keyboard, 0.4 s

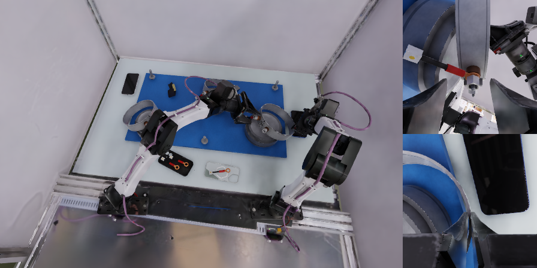R 418 880 497, -3 81 59, 87 30 -38, 5. L 217 823 521, 90 43 5, 42 -90 14, 58. Camera 937, -1 88 47, 100 1 0

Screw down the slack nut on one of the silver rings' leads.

R> x5 L> d1 s2
